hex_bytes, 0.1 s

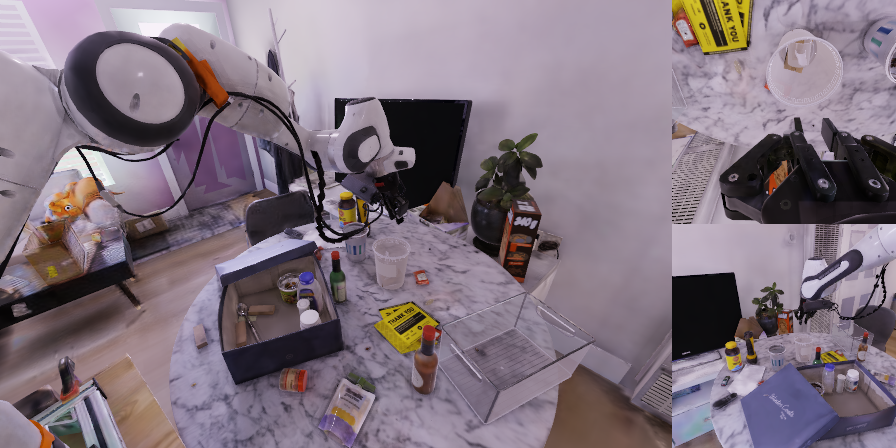R 148 380 699, 29 95 13, -43 0 90, 28. Camera 617, -4 48 87, 100 8 0

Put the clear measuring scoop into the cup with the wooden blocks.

800800800800800800ADB
